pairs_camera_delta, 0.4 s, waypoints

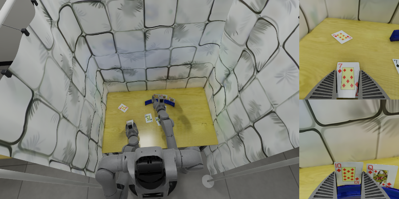R 63 -22 1568, -14 -50 85, 99 1 16, 60. L -170 224 1496, -19 -29 94, 96 -25 12, 53. Camera 1447, -3 -49 -87

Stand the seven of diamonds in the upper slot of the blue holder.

R: position x=-4 y=+3 z=+6 rotation rx=+0.2 ry=-0.2 rz=-0.5 grip=-11 | L: position x=+0 y=+0 z=+0 rotation rx=+0.0 ry=+0.1 rz=+0.0 grip=-7
